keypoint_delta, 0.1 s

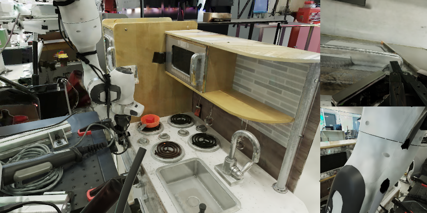R -177 569 845, -13 99 8, -54 -13 83, 0. Camera 534, 0 42 91, 100 0 0

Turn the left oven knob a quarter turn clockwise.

R497481499499499504504500496
